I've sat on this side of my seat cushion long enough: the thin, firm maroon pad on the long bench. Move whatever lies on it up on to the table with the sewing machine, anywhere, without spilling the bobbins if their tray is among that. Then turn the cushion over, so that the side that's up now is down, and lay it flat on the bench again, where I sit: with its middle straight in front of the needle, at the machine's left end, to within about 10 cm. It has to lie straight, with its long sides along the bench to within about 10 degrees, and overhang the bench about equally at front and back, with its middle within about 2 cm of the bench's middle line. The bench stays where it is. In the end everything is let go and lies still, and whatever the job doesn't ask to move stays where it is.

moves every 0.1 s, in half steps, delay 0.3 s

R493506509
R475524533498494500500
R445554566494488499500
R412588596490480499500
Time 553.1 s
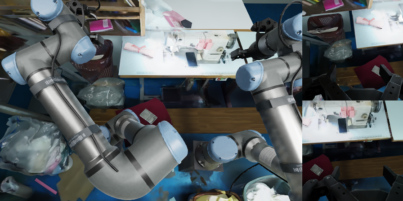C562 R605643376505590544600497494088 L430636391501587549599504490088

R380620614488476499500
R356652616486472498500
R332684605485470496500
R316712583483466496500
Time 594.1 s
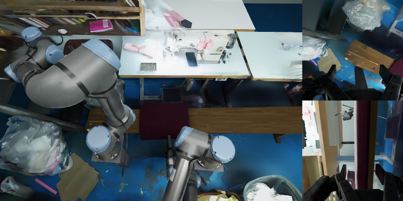C562 R538824333498500600500600500063 L367705395500600500590500543088

R500494482500500500505
R500492480500498500505
R500484486500498500506
R499476488500500500506
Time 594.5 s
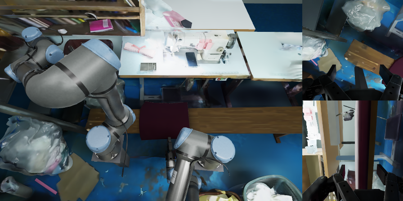C562 R538824329498500600500600500071 L367705395500600500590500543088

R499472490500500500511
R501470492500500500506
R501470492500500500510
R501470490500500500505
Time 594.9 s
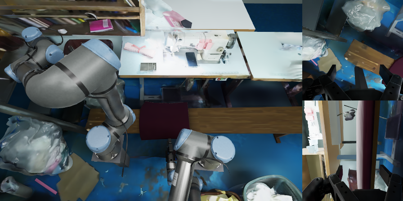C562 R538820327497500600500600500077 L367705395500600500590500543088

R499482492500500500505
R500492498
hold
hold
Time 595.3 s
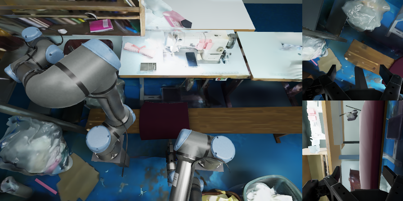C562 R538815326497500600500600500088 L367705395500600500590500543088

hold
hold
hold
hold
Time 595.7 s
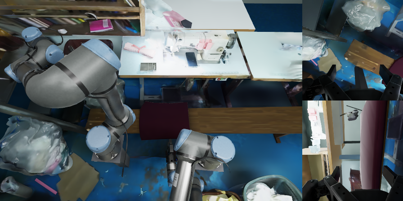C562 R538815326497500600500600500087 L367705395500600500590500543088

hold
hold
hold
hold
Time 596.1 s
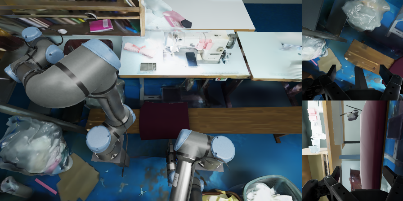C562 R538815326497500600500600500087 L367705395500600500590500543088

hold
hold
hold
hold
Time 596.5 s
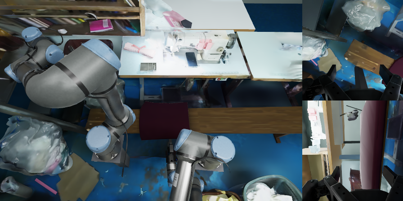C562 R538815325497500600500600500088 L367705395500600500590500543088

done
